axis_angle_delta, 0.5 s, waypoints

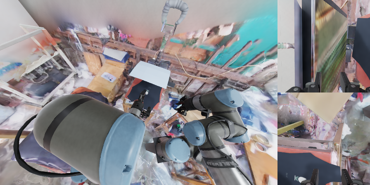R 248 -343 224, 28 10 -96, -86 46 -21, 40. L 383 -114 242, 86 -49 -13, -12 5 -99, 34. Camera 53 5 747, 55 -12 -83, -12 -99 7

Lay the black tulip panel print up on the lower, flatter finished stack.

right position: 0.0 0.0 0.0; gripper: 4.0
left position: -7.5 -2.6 -19.9; rotation: 0.55 0.83 0.10 5.9; gripper: 3.4
